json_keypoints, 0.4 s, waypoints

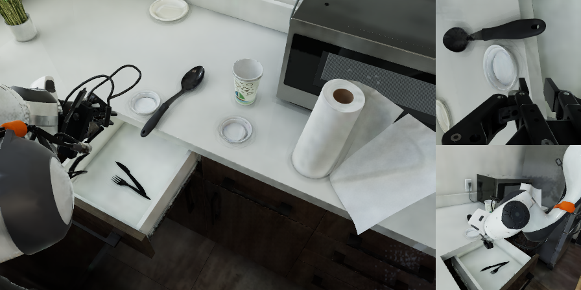R 523 427 68, 72 -18 -67, -66 12 -74, 26. Camera 164 -146 794, 49 30 -82, 52 -85 0
{"arm": {"points": [436.8, 448.2, 148.5, 538.0, 423.9, 84.5, 507.7, 429.5, 50.7]}}

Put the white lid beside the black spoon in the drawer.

{"arm": {"points": [473.2, 460.9, 115.8, 580.3, 433.8, 63.6, 553.6, 440.0, 26.1]}}
